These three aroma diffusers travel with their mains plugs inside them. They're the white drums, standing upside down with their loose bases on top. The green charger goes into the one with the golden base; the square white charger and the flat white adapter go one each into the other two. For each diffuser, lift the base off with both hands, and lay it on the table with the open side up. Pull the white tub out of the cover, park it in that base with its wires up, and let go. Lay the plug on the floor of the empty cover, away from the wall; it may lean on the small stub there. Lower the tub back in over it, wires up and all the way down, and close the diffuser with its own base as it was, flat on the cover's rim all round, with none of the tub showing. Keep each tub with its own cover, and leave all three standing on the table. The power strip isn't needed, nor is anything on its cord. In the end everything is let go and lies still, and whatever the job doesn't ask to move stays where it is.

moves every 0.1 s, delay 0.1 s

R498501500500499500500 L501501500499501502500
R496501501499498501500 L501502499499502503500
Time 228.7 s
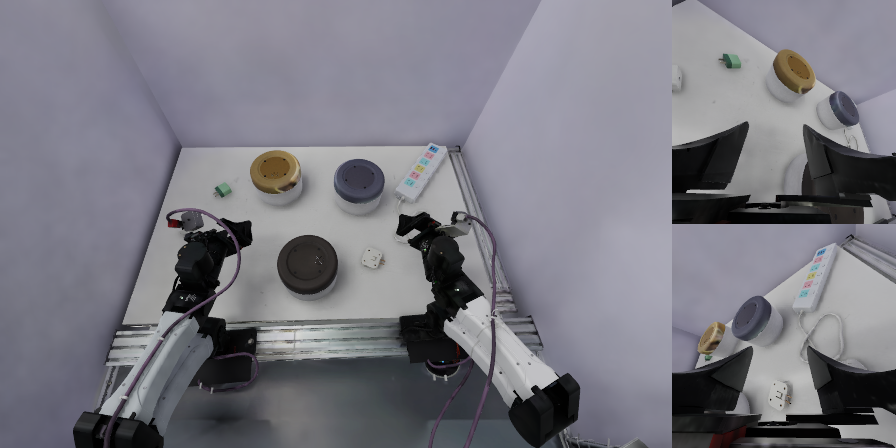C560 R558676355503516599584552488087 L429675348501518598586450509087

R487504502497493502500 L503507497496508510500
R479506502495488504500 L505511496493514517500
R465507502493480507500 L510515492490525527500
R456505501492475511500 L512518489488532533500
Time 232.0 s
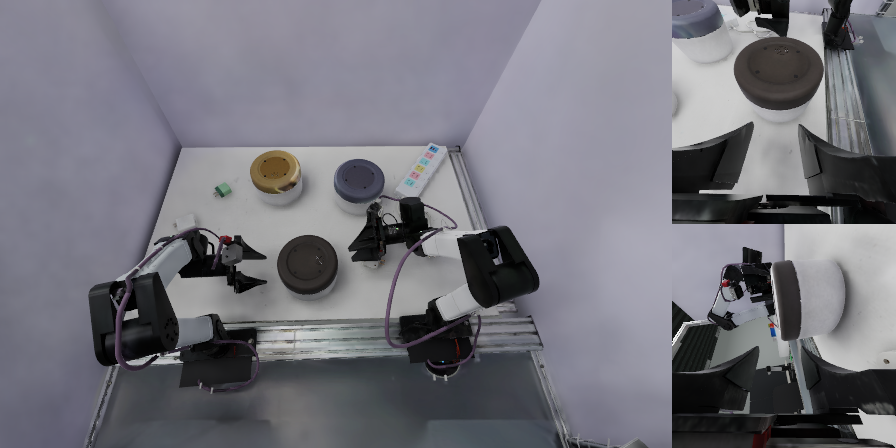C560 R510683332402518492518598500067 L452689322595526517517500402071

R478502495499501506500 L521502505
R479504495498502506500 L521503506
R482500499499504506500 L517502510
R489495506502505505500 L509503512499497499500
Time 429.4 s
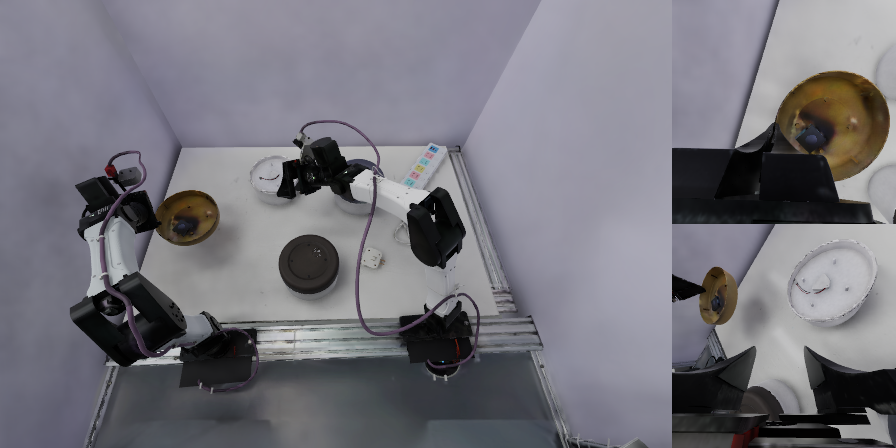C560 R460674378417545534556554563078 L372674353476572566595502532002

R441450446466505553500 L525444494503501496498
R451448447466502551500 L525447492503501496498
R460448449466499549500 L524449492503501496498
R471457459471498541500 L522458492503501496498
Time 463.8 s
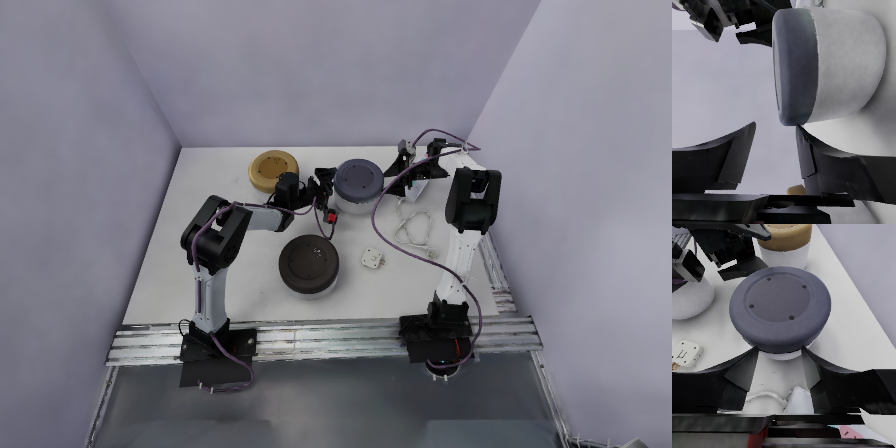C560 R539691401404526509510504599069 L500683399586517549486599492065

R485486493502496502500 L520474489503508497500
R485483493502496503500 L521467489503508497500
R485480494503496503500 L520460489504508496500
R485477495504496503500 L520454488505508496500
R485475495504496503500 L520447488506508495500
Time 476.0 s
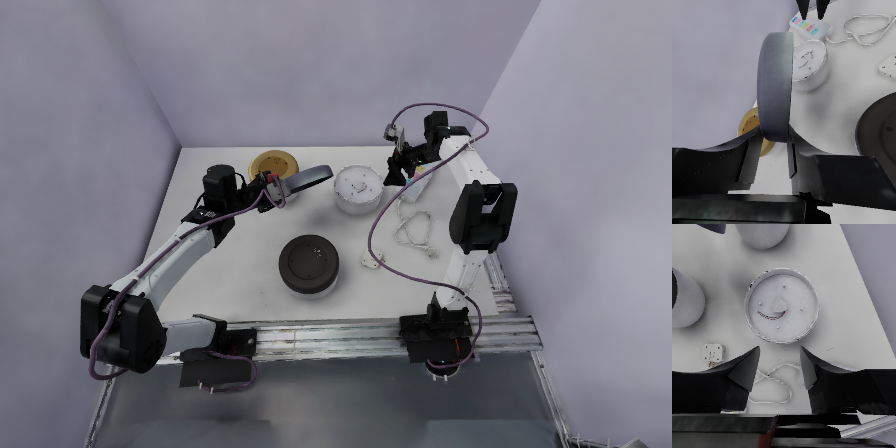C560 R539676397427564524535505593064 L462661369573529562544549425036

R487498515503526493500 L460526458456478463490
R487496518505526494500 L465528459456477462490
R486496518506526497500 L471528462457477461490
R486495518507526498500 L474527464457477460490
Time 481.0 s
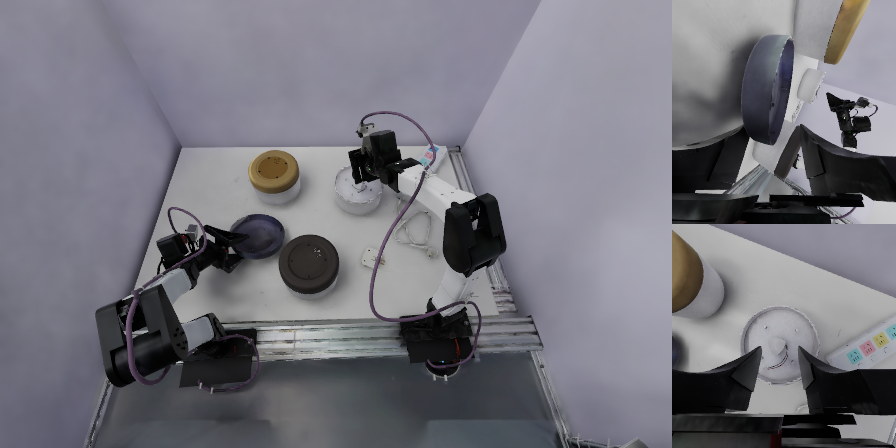C560 R521679404468560573591500541058 L431699344548547574523412541077

L489516490500500504500
L488509488501501504500
L490506485501502503500
L491501479499503501500
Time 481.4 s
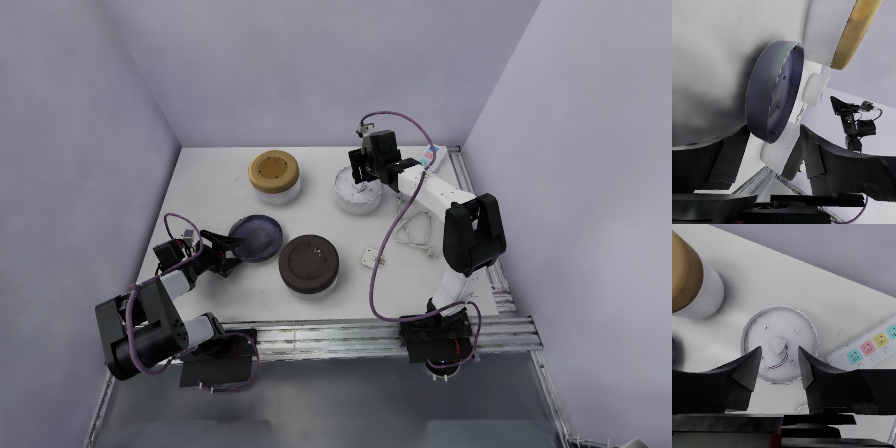C560 R521679404468560573591500541058 L426702342545549575525413542078

L492495475499503500500
L492487472498504500500
L493481472499505500500
L496481477498506499500
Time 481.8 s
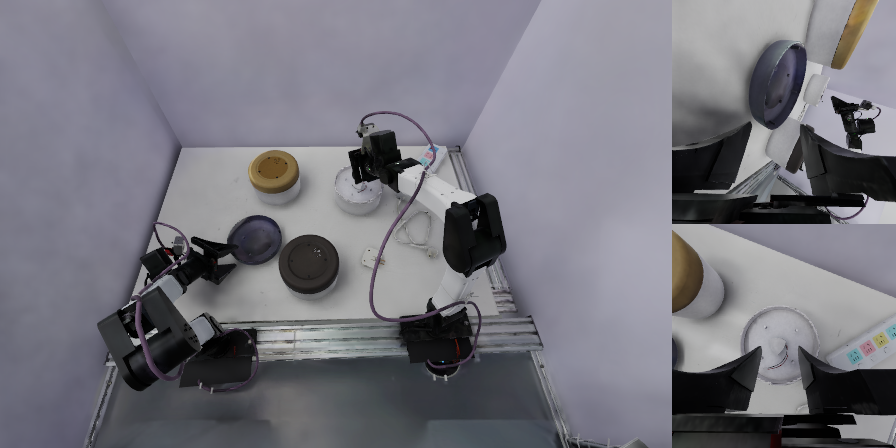C560 R521679404468560573591500541058 L421701337542549577525413542078

L501486479498506498500
L507494483497506496500
L509497488497505496500
L507496493498504497500
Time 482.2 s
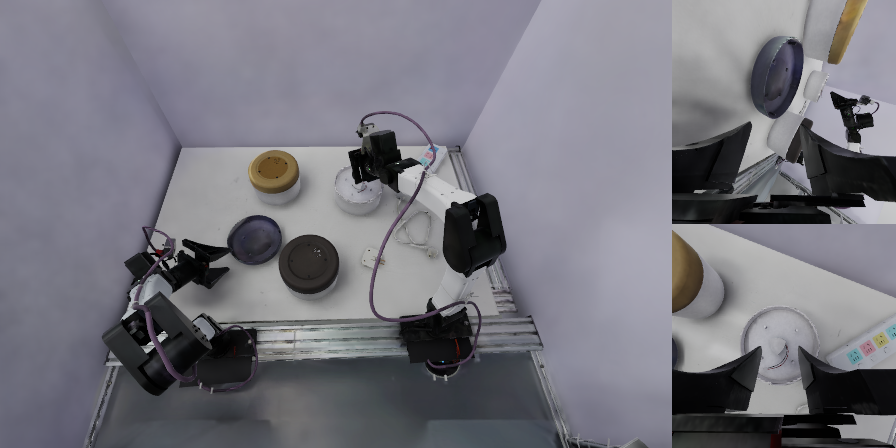C560 R521679404468560573591500541058 L419697332543550575527413542078

L505495496499503498500
L503495498
L503495499
L502495500
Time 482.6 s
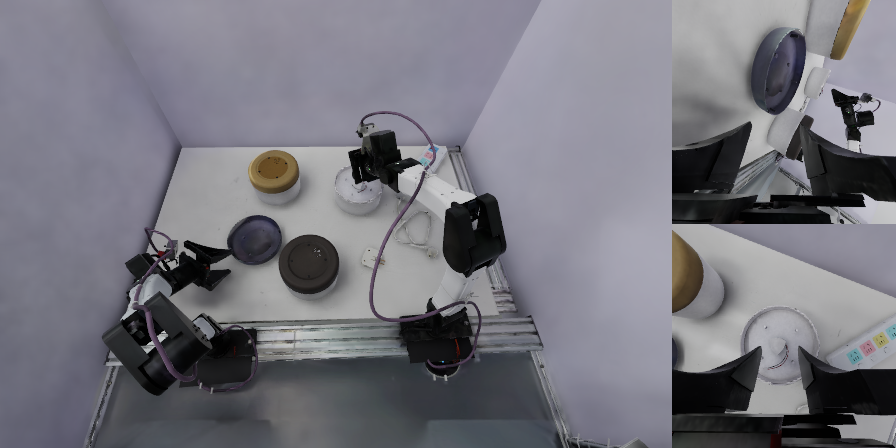C560 R521679404468560573591500541058 L421697331545550574526413542078

L502497499
L502499499
hold
hold
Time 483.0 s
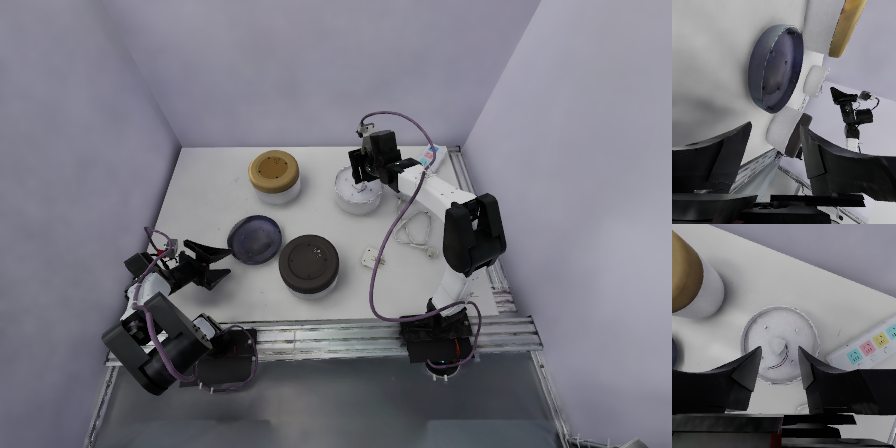C560 R521679404468560573591500541058 L421696331546549574526413542078

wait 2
L497499501501499502500
L495498501501499504500
L486493503502497513500
L477489504502495521500
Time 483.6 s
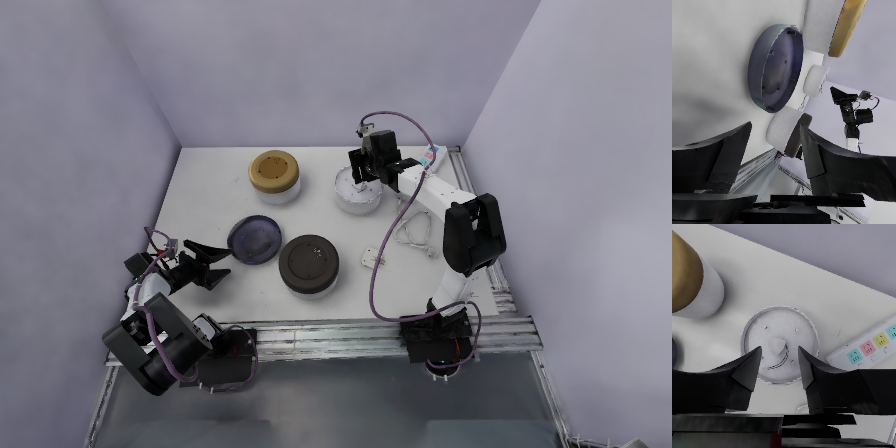C560 R521679404468560573591500541058 L421695331546549574527413541078

R500501500 L462483502501491533500
R500502500 L450481499498486541500
R500502500 L442481492493482544500
R500502499 L439482486489479544500
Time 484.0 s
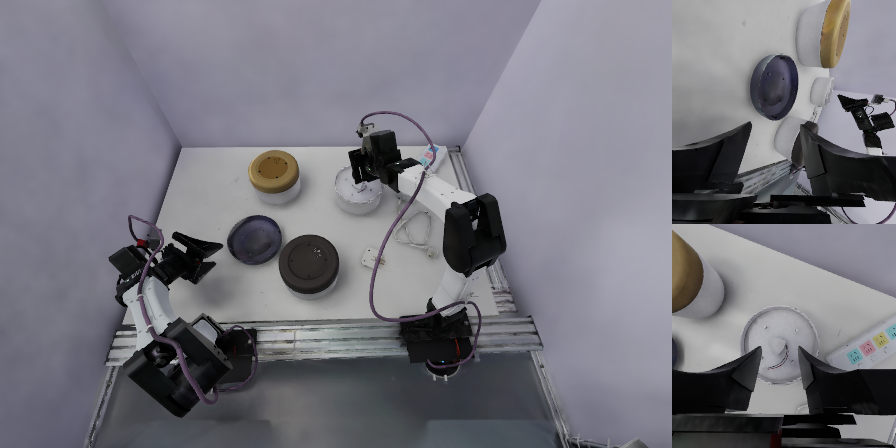C560 R521679404468560573591500541058 L412687333526554580549421538078

R500503500 L443486482487479538500
R500503500 L447490480487480532500
R500503499 L459496482488484523500
R500503499 L468499485491487517500
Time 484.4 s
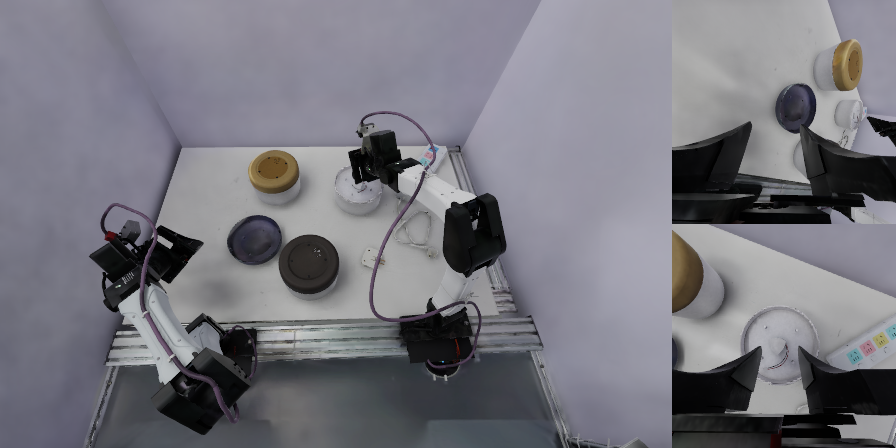C560 R521679404468560573591500541058 L400679330493562578567445549078

R500503500 L478503490493490511500
R500503500 L483503493495492508500
R500503499 L486502495496494506500
R500502500 L487501497497495505500
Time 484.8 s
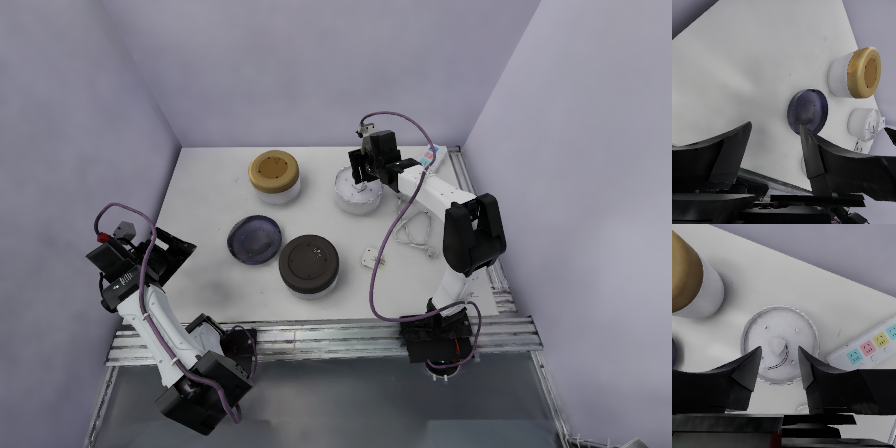C560 R521679403468560573591500541058 L396679327484565574568452556078

L488500497498495505500
L488499498499495505500
L489498499499496505500
L491498500500497503500
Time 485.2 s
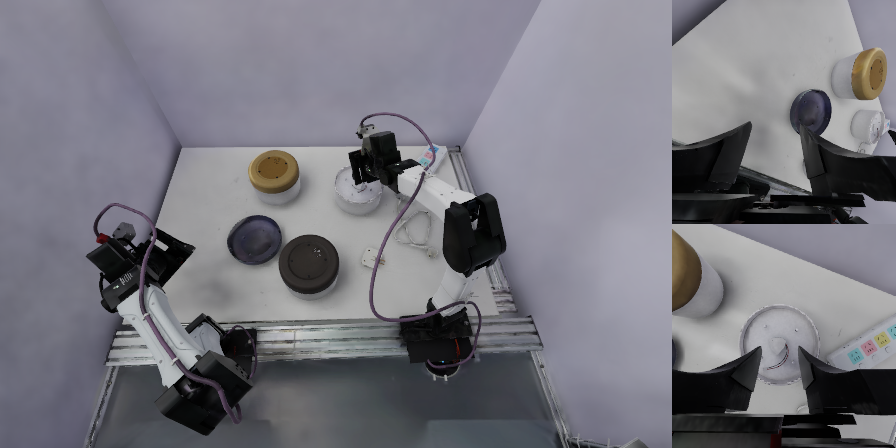C560 R521680403468561573591500541058 L395680326482567572567455559078

L493498501500498503500
L496497502
L497498502
L499498502
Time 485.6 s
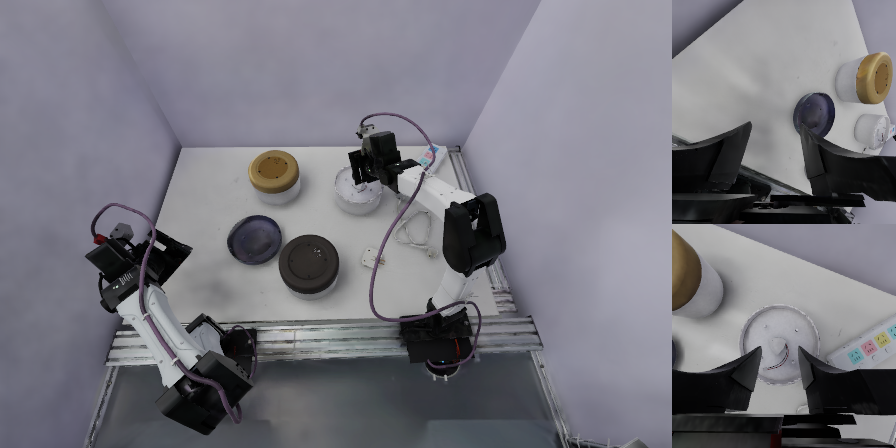C560 R521680403468561573591500541058 L393680326478567571567457561078

L500498502
L501499502
hold
hold
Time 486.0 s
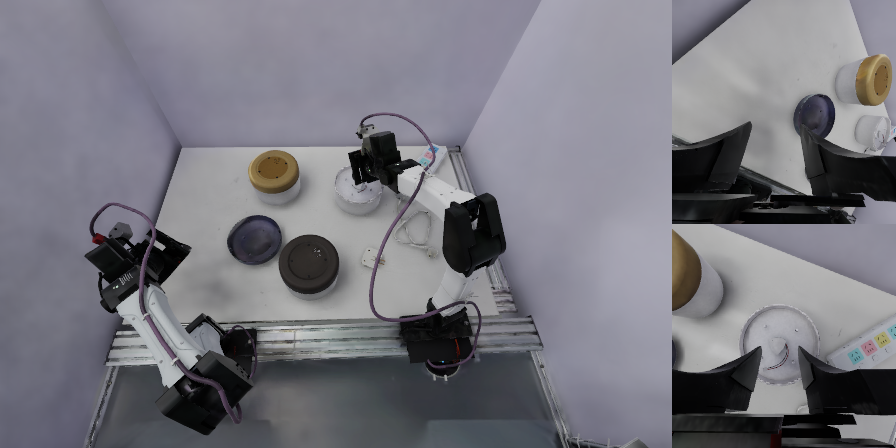C560 R521680403468561573591500541058 L392679326478567571567457561078

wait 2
R499502502
R497505503501501500500
R493515507501502500500
R490523511501504500500
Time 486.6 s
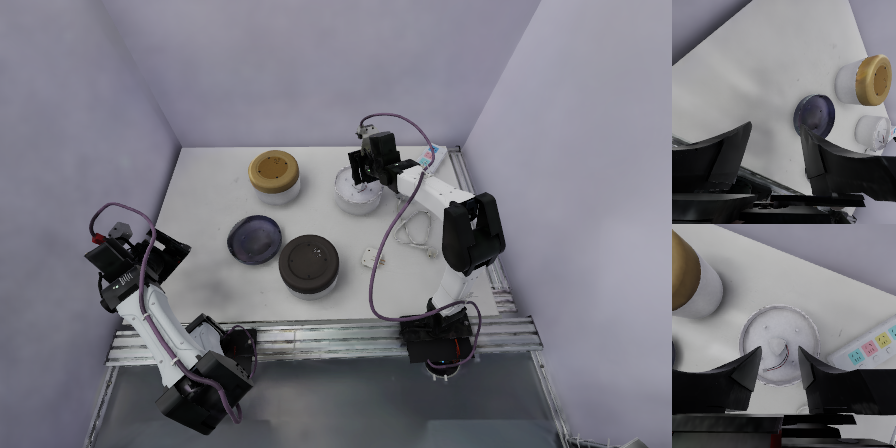C560 R520681404468561573591500541058 L392679326477566571567457561078

R491528510500504500500
R495528509500505500500
R500521505501504500500
R503515503502504500500
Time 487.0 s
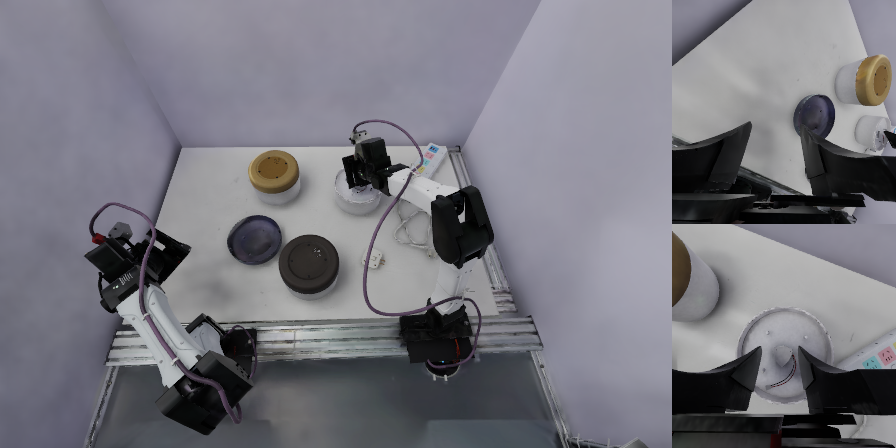C560 R516689406468561572592500540058 L392679326477566571567457561078

R504512501501503500500
R503510501
R503509500
R504509499
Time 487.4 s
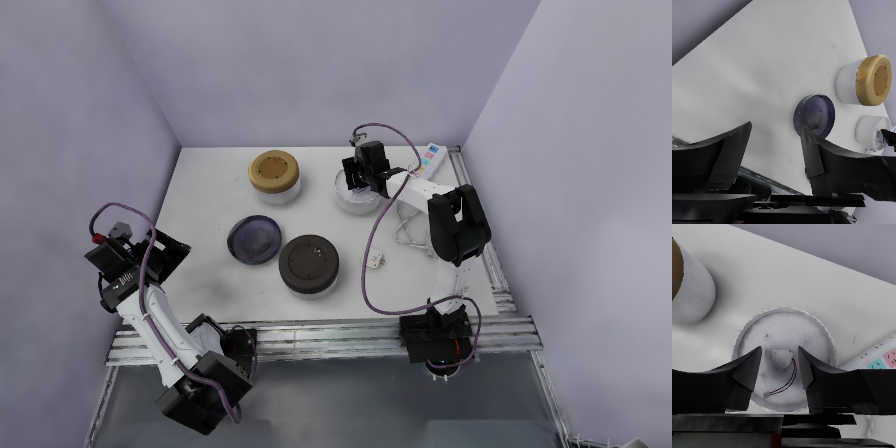C560 R516691407469560574592500539058 L392679326477566571567457561078

R504508498
R504508498
R504508497
R504507497
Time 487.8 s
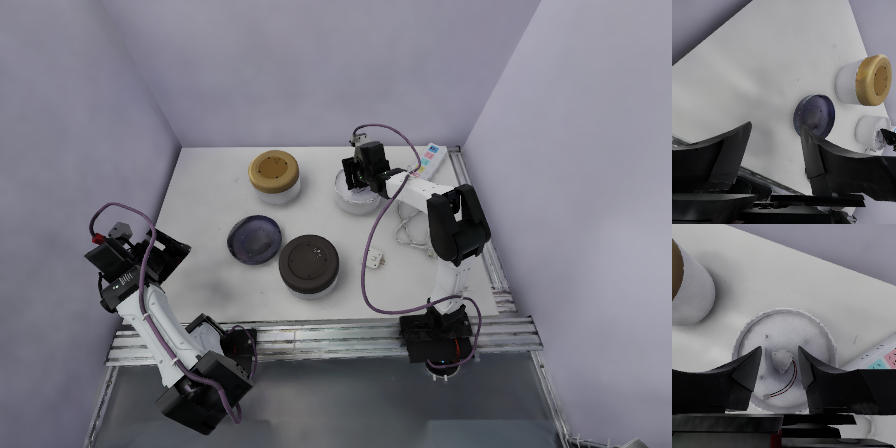C560 R516692407469559574592500539058 L392679326477566571567457561078

R504507497
R503503499
hold
hold
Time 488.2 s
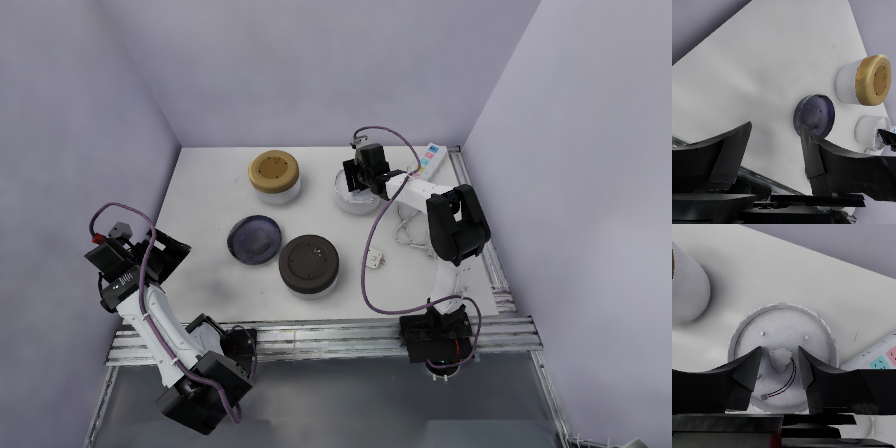C560 R517693407470560574593500538058 L392679326478566571567457561078

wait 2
R500501500
hold
R500502500
R500503500
R500503500
R500502500
